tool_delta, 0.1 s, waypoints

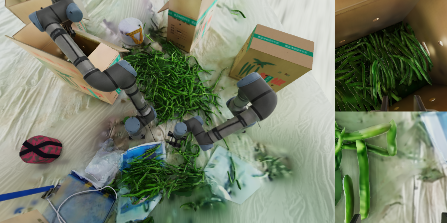R 100 1102 206, 0 100 0, -95 0 31, 88. L -646 681 816, -36 93 1, -63 -25 74, 32. Camera 1208, 2 93 37, 100 -3 0

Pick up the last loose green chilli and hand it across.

R518464534500500500500 L501500500500500500499
